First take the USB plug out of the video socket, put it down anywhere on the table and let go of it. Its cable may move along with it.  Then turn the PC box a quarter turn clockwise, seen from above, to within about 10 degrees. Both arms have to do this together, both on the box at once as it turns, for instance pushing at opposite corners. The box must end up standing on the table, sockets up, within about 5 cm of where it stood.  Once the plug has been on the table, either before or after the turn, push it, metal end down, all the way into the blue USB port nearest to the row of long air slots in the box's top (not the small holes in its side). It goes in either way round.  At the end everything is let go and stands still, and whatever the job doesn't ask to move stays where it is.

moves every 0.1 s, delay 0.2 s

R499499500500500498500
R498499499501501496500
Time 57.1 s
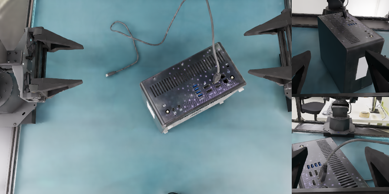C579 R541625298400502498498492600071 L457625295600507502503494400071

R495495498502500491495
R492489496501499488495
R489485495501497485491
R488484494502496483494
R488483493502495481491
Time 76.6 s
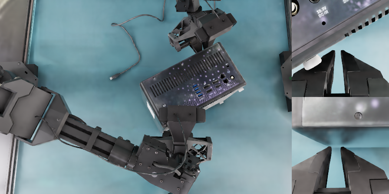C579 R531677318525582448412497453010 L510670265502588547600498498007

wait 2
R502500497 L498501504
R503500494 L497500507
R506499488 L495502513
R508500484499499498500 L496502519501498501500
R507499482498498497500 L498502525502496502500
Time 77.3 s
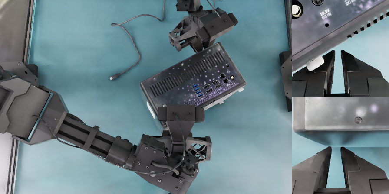C579 R532676318524582449412496453010 L509669265504588547600497497007

R507499481497497496500 L498502533503493503500
R508498476496495496500 L499500539503491504500
R509496472496494496500 L499499546504490504500
R512495469495496495500 L498497551504492504500
R513495465495498495500 L498497555504495503500
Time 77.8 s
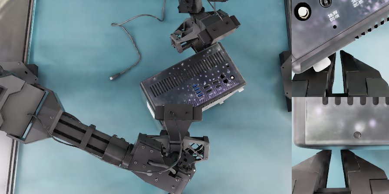C579 R532675317524583449412497453010 L509669265504588547600498497005

R516495464495503496500 L495497557504500502500
R517495463495507496500 L493497559504504502500
R516494463494510497500 L493497559503507502500
R515495463494511497500 L493497559503508502500
R514496462493511497500 L493498558504507501500
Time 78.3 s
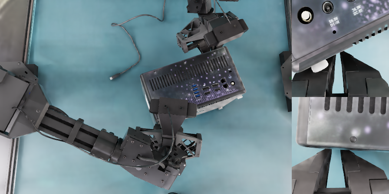C579 R536673314519583448407498463010 L505668269507588547599499487005

R513495464494511498500 L490503565504513503500
R512495465494512498500 L490501563505510502500
R511494466494512498500 L493500563506502501500
R510494467494512498500 L492504570507504501500
R510495467494513498500 L491503567507502501500
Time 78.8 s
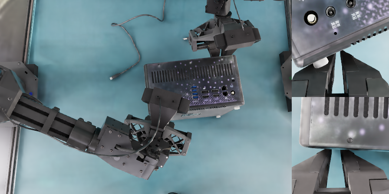C579 R541670309505583445401497486010 L501665272517588545595497470005

R510496466494513499500 L494503565507498501500
R508496467494513499500 L494502561507498501500
R507496466494513499500 L494501562508497501500
R507496466494513498500 L495500564508497501500
R505496466494512499500 L496501565508497501500
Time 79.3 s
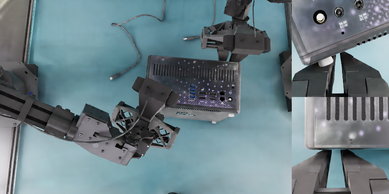C579 R545667304488583446401496515010 L497664277527586544589495455005

R505497465495512499500 L497502565508497501500
R504497465495513499500 L497502565508497501500
R502497465494513499500 L498502566509497501500
R501497465494512499500 L499501565509497500500
R500496466494512499500 L500500565508498500500
